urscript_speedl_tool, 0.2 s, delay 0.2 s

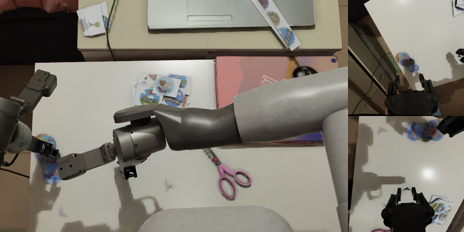R -114 1043 120, -22 97 -3, -32 -5 95, 30. L -284 995 143, 0 100 0, 95 0 -31, 55. Camera 1098, 0 98 21, 100 0 0

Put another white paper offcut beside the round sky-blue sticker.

speedl(in_tool([0.102, -0.039, 0.038, -0.14, 0.63, 0.34]), a=5) # right
rq_move(172) # right
speedl(in_tool([0.000, 0.000, 0.000, 0.00, 0.00, 0.00]), a=5) # left
rq_move(56) # left
